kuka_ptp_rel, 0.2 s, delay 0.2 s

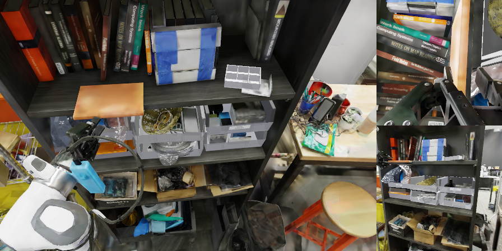R joints -22 -78 58 -146 -23 161 -11, 395 321 504, 98 -21 3, 3 -1 -100, 37. Camera -16 3 1053, 63 8 -77, 13 -99 1

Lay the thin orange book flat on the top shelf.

PTP_REL {A1 -2.83, A2 0.97, A3 0.14, A4 0.82, A5 -0.43, A6 2.14, A7 0.45}
GRIP(36.4)
